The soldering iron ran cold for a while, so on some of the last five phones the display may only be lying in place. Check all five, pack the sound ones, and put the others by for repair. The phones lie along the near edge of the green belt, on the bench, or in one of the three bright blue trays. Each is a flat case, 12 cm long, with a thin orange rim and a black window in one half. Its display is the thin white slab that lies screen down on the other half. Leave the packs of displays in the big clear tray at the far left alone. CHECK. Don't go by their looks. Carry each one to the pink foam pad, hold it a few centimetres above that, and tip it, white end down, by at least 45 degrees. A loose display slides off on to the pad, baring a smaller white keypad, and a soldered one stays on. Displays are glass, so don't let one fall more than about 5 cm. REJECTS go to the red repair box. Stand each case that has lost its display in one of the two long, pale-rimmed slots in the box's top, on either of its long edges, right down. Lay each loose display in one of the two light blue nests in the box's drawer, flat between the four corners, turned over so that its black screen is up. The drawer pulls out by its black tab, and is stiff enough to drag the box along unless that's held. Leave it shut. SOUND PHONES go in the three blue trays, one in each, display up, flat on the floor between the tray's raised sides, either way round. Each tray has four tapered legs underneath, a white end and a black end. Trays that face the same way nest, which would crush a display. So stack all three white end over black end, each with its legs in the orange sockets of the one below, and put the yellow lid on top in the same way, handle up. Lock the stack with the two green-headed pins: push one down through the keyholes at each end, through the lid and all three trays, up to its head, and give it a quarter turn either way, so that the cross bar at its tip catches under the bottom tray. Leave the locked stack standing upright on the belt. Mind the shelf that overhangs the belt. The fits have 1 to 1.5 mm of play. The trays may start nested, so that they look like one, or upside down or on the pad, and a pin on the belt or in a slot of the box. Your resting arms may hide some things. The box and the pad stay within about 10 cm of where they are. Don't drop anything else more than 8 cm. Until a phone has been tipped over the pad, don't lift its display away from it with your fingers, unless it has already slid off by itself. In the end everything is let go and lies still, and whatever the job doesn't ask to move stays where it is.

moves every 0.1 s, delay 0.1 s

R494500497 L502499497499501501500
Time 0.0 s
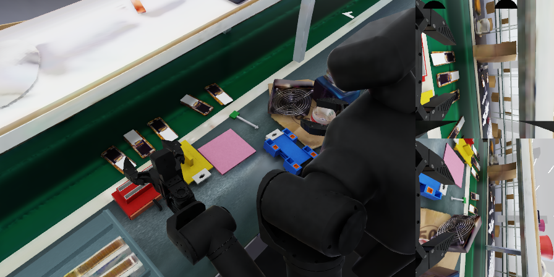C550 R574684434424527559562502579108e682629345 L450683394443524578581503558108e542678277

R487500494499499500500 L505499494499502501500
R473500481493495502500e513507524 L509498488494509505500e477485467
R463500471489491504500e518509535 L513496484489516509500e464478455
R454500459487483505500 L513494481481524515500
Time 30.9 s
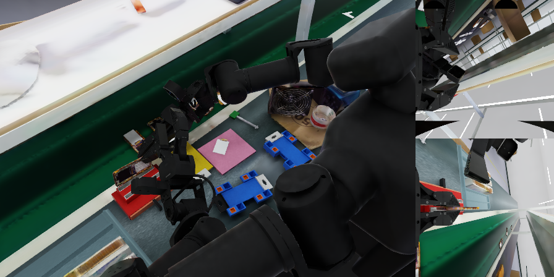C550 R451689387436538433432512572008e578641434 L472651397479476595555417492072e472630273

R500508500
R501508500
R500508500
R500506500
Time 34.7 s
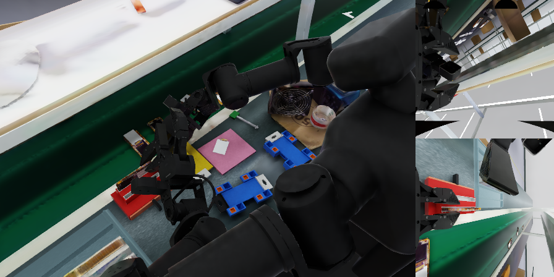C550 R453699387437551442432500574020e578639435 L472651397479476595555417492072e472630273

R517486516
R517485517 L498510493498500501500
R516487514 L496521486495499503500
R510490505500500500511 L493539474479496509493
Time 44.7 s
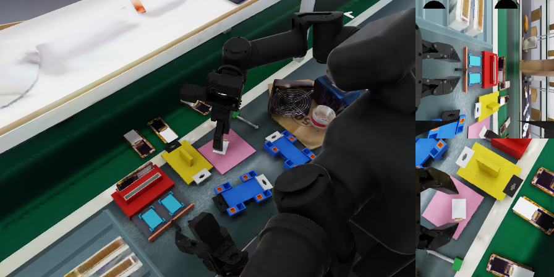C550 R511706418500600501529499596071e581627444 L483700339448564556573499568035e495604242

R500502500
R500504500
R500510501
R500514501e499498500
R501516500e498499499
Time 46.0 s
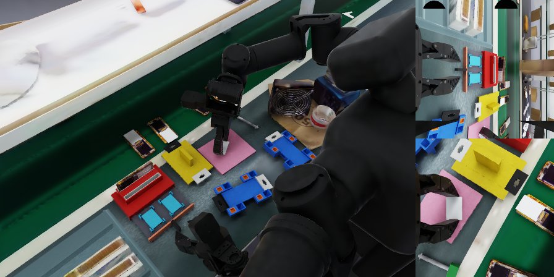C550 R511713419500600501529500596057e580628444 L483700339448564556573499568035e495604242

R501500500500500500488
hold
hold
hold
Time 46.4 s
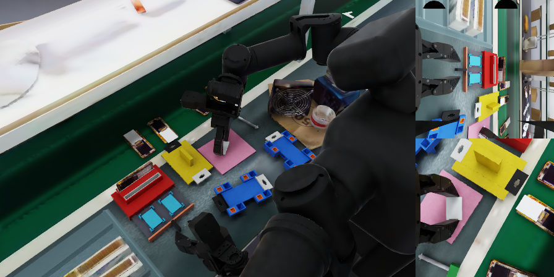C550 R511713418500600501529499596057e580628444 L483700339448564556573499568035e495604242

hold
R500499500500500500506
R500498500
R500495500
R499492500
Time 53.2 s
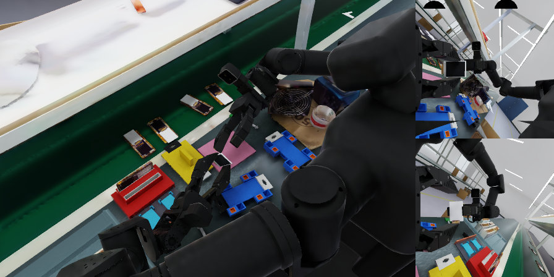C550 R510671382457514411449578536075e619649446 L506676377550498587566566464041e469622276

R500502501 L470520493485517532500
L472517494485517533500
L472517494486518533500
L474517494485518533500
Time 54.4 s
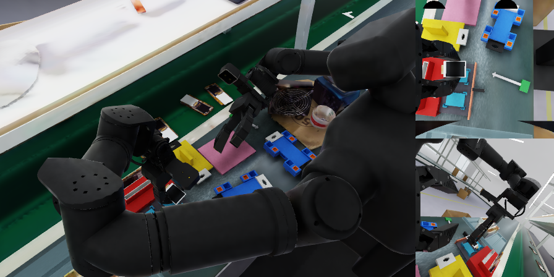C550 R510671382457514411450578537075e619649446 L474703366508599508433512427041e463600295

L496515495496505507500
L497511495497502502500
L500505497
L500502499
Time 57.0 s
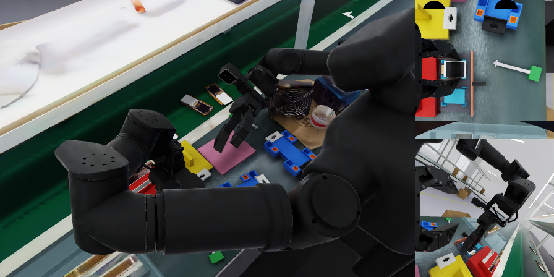C550 R510671382457514411450578537075e619649446 L473713364499600501427500432041e462601302

hold
L500500500500500500514
L500500500500500500513
L500496500500500500511
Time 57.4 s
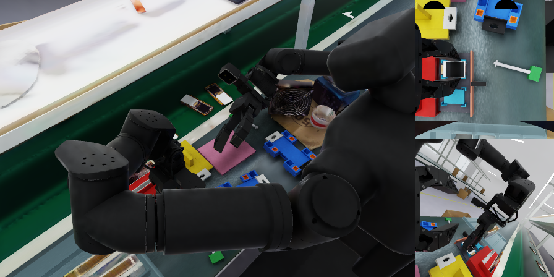C550 R510671382457514411450578537075e619649446 L473713364499600501427500431046e462601302

L500492500
L499481500
L499473500
R500506515505502499500 L499474502
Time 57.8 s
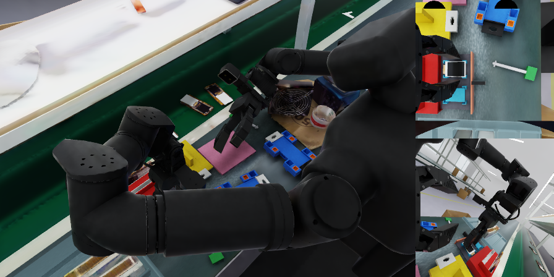C550 R510671382457514411450578537075e619648446 L473708364499600501427500431053e462600301

R500513530511503498500 L499480502
R499519542525507495500 L499489502
R499520544536511492500 L499495502
R500511538539511494500 L500498501
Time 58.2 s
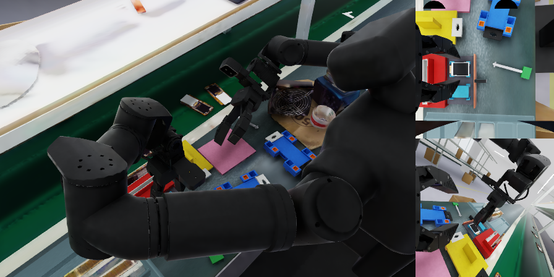C550 R510679394453539421458569559075e620644449 L473702364499600501427500431053e463597299

R500509532539511495500 L500498501
R501510528537512497500 L500498501
R501509526536511498500e486502499
R502513528536512499500e484507496
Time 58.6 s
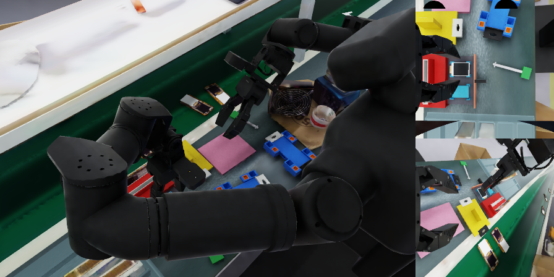C550 R509685410445576466477526594075e619638452 L473702364499600501427500431054e463597299

R499513530536513501500
R501518536536515503500
R501520540536516505500
R503523547531519508500
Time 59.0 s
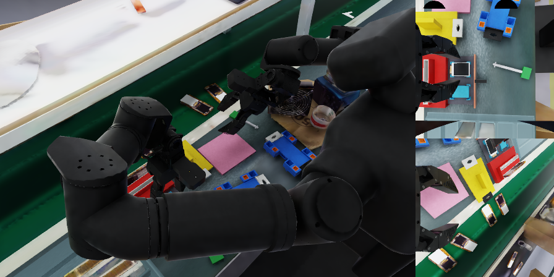C550 R508689429440577523500471596075e614643449 L473702364499600501427500431054e463597299

R503525551525520510500
R506525557515521511500
R506525559506522513500
R506521564494525513500e511518485
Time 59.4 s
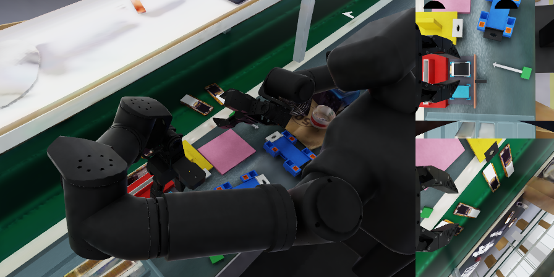C550 R508696451442553562534447577075e616652443 L473702364499600501427500431054e463597299

R506520563483527512500e504516486
R503511558473528510500
R502509550467526507500
R500503543469521505500
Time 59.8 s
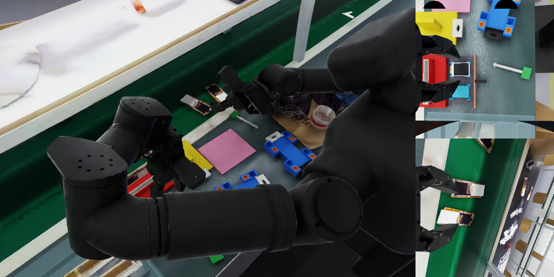C550 R509705473459565563567474570075e616656440 L473702364499600501427500431054e463597299

R500502539471517503500
R500504528481510501500
R500504521491506500500
R500505507496502500500
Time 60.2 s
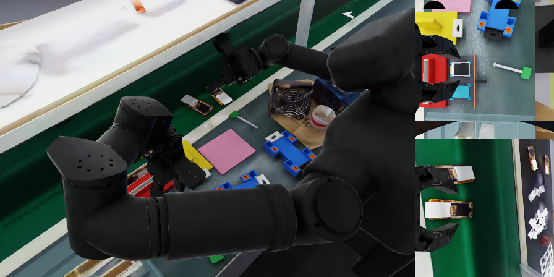C550 R509707486468583546580498560075e609652442 L473702364499600501427500431054e463597299

R500501502
hold
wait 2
R500502501
R499505501
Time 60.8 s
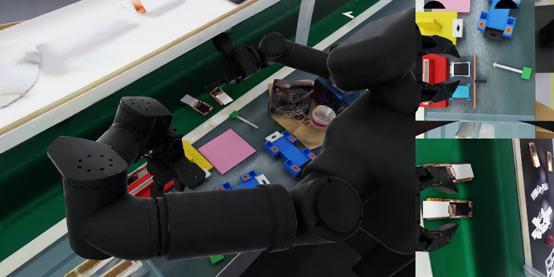C550 R509708487468584544581500559075e608651443 L473702364499600501427500431054e463597299

R499513503
R498520504
R499518503
R500512501
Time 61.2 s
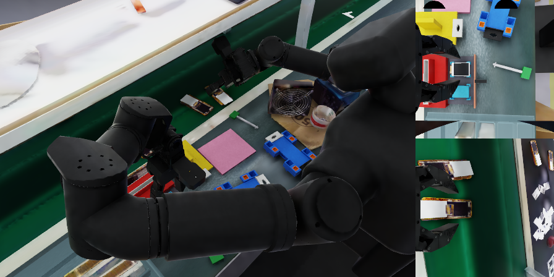C550 R508712489468584544581500559075e607651442 L473702364499600501427500431054e463597299

R499505500500501499464
R500503500500501499464
R500501500500500500472
R500501500500500500488
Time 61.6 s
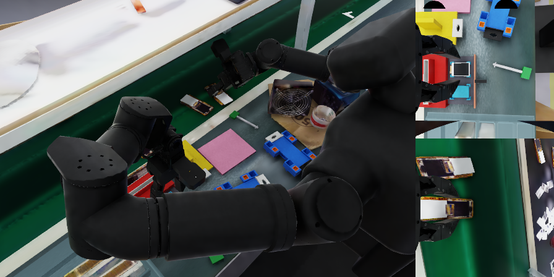C550 R508715489469584544581499558052e606652442 L473702364499600501427500431054e463597299

R500500500500500500488
R501500500500500500488
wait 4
R503496496
R505492491
R510486475500498500490
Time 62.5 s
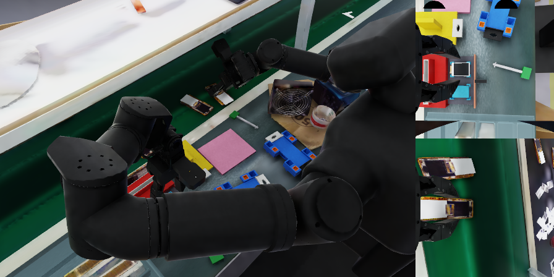C550 R509714488469584544581499558052e608652442 L473702364499600501427500431054e463597299

R515483461500496500490
R516485446500489501490
R517487438500484501490
R514490433500482500490
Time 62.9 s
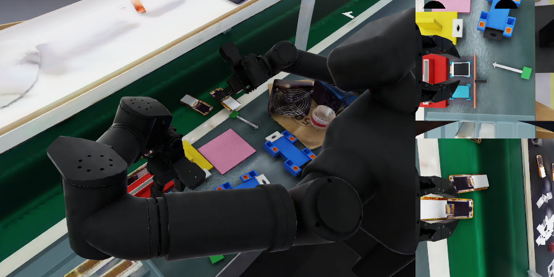C550 R514707471464584541575500566052e616655440 L473702364499600501427500431054e463597299

R509492432500481500490
R497497432500481500490
R487501434500482499490e490512489
R464505448500486500490e465512486
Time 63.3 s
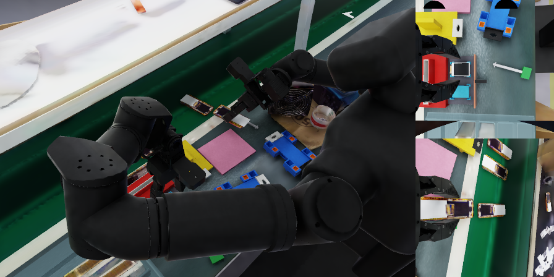C550 R517705445456584531556499583052e622658438 L473702364499600501427500431054e463597299

R446508463500491501490
R445505473501497503490
R451500473502501505490
R474490481508501515490
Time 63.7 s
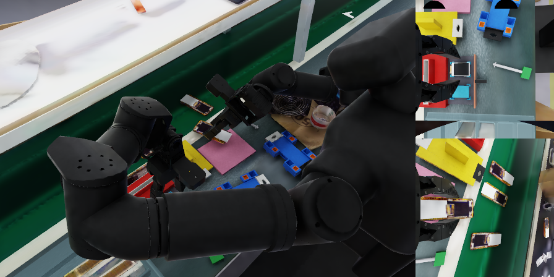C550 R498707430451582528548499588052e609662432 L473702364499600501427500431054e463597299

R494482489514499524490
R511485491515499526490
R514488487514499525490
R513493487510498519490
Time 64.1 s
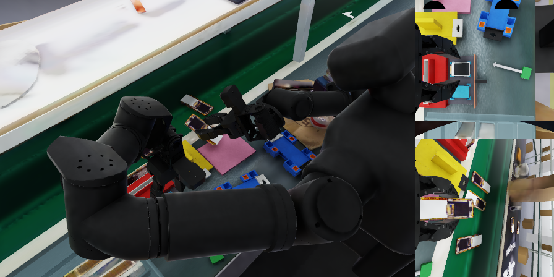C550 R494698428427554542550499587052e619667427 L473702364499600501427500431054e463597299

R512498488508498514490
R509496494508500513490e522506486
R509499493507500512490e519506484
R508501494506500511490
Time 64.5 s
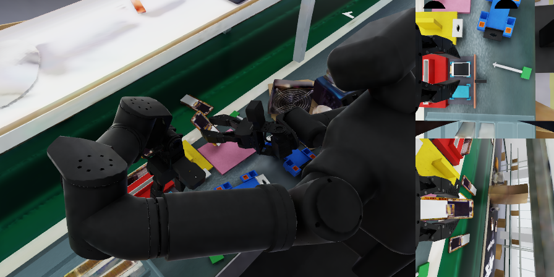C550 R497694425416529547549500587052e631669423 L473702364499600501427500431054e463597299

R507501495506499510490
R506502496504499506490
R504502497502500503490
hold
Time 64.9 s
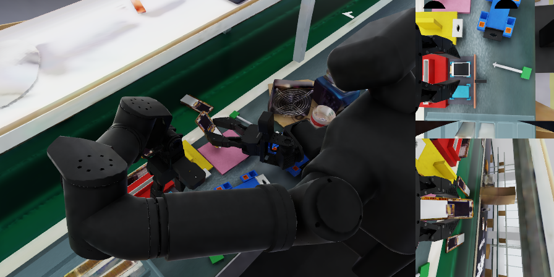C550 R500694424414515548549500587052e635670420 L473702364499600501427500431054e463597299

hold
hold
hold
R502501493500499499490
R505501487499498499490
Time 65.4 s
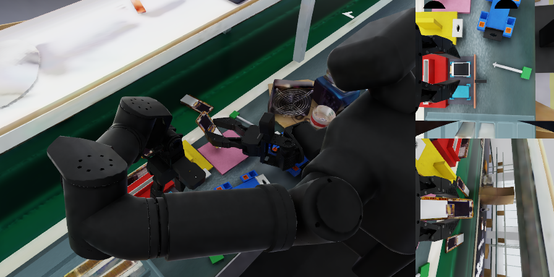C550 R500694423413514548548500587052e636670420 L473702364499600501427500431054e463597299

R511500474493488493490
R515499466489479487490
R518491463488472483490
R517487462489467481490
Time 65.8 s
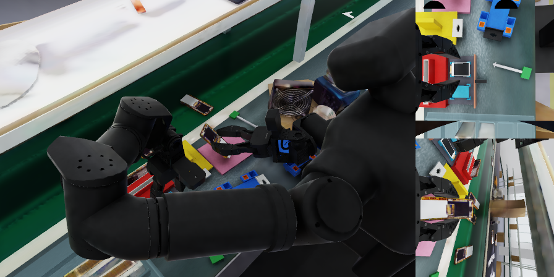C550 R505696411409533525529506596052e641664427 L473702364499600501427500431054e463597299

R519486460493465481490
R520488458497465480490e484472533
R522496453502467477490e457488524
R520498451506468477490
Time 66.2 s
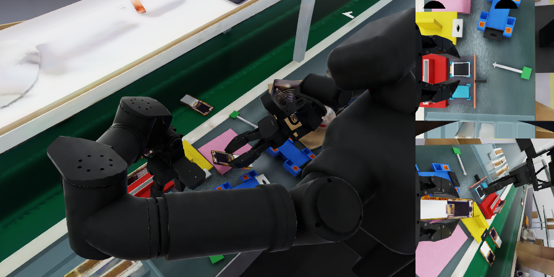C550 R516696391425562477483515597052e638651441 L473702364499600501427500431054e463597299

R515504455510474478490
R511511464513480479490
R506512474508488487490
R502511486504494495490
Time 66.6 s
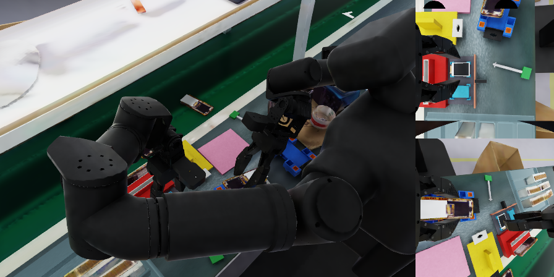C550 R524699374458584467456513589052e610651443 L473702364499600501427500431054e463597299

R503509497502499498490
R501503498e496496502
Re498495503
hold
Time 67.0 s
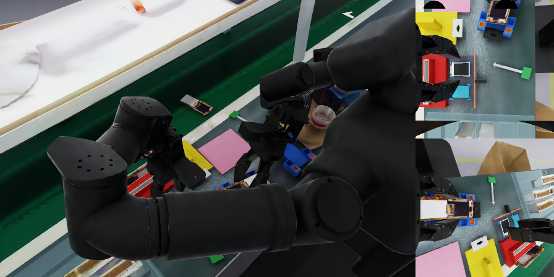C550 R524702372461586468454512588052e604650442 L473702364499600501427500431054e463597299

hold
hold
R500503500
R500506500
R500506500
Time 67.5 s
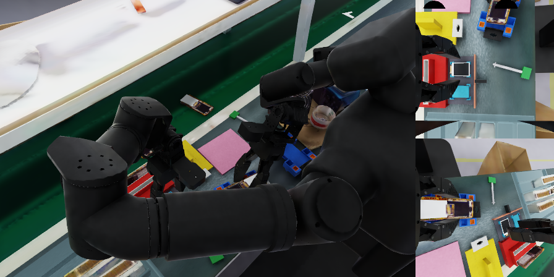C550 R524702372461586468454512588052e604650443 L473702364499600501427500431054e463597299

R500507500
R500508500e500496503
R500507500e500495504
R498504500
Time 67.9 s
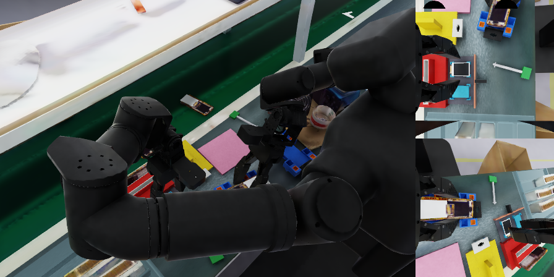C550 R524705372461586468454513588052e605650443 L473702364499600501427500431054e463597299

R495501498499500500490
R496501499498500503490
R498502501497501506490
R500502502498501504490
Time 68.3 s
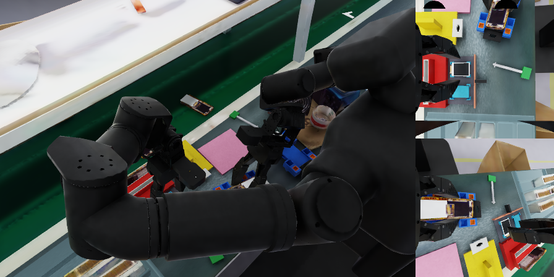C550 R523706371459585466454513588052e606650443 L473702364499600501427500431054e463597299

R500501503
R498502502507500504490
R498504501514500508490
R502504494509499505490
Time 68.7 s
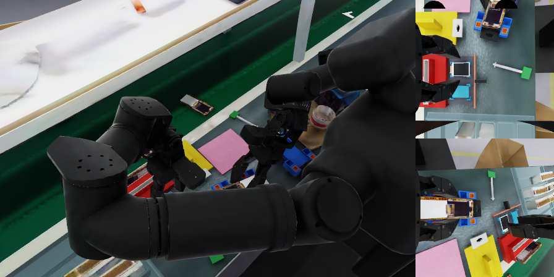C550 R522707374453584472455505589052e609651443 L473702364499600501427500431054e463597299

R503504493
R501503498
R501503499
R501503499
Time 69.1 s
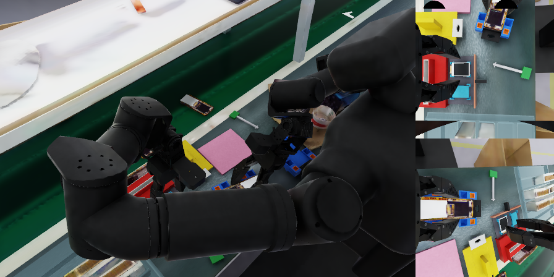C550 R522707372451583475454499589052e608652442 L473702364499600501427500431054e463597299

R501503499
R502502499
R502502499
R502503499
R501502499
R500500500
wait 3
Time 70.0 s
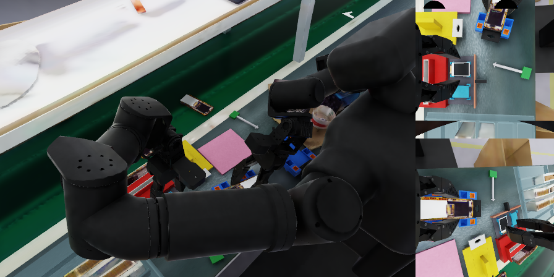C550 R522707372451583475454499589052e608652442 L473702364499600501427500431054e463597299

hold
L500502500
L499504500
L499509500
L500513500
L500517500
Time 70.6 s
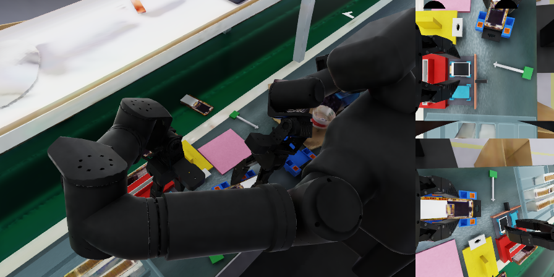C550 R522707372451584475454499589052e608652442 L473704365499600502427500432054e462598299

L500519500
L500519499
L500517499
L500512499
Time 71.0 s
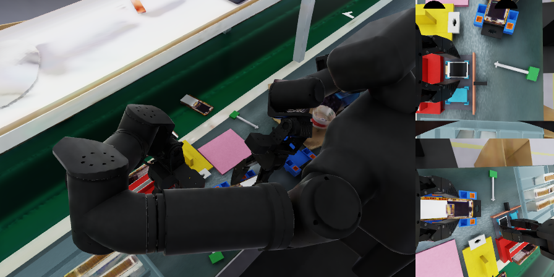C550 R522707372451584475454499589052e608652442 L473710365499600502427500432054e462600302

L500508499
L500504499
L500503499
L500502499
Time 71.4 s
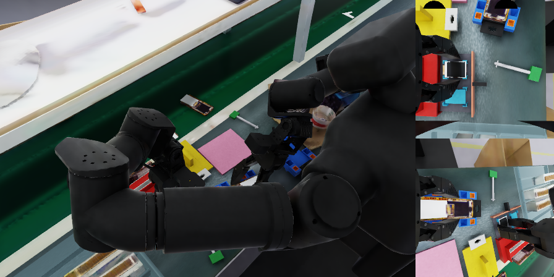C550 R522707372451584475454499589052e608652442 L473712365499600502427500431054e462601303

L500502499
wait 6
L500500500501500501495
L500500500501500501495
L501500499500500500493
